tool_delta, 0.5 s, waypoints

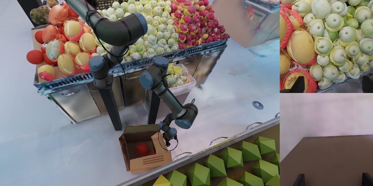R 289 1565 448, -12 99 -4, 26 0 -96, 87. L -381 422 1107, -1 88 47, 100 0 3, 88. Camera 1891, 0 80 59, 100 0 0

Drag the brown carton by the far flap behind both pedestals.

R467491505501500501501 L500500500500500500501
